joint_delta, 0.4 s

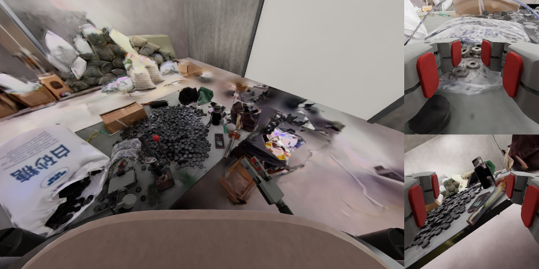R joints -100 88 -132 13 18 93 -155, 456 -307 132, 92 39 10, 38 -76 -53, 106. L joints -78 -80 127 -59 -85 -64 46, 493 614 28, 84 48 -25, 49 -87 -4, 36. Torso joints 94. Base. Camera 76 1 823, 66 1 -75, 0 -100 -1

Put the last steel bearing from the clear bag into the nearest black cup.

L496496500510503500494499 B500500500
